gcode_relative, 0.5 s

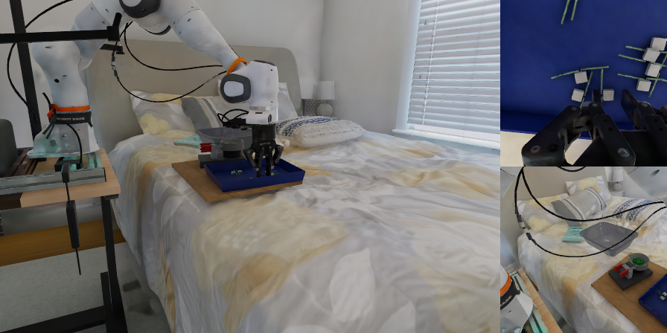R 570 -383 54, 2 2 -100, 99 11 2, 32. Camera 164 -1309 344, 35 90 -25, 93 -36 0

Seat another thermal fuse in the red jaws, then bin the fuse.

G91 G1 X0.3 Y-0.4 Z-4.3 A0.0 B0.0 C0.0 S31.6
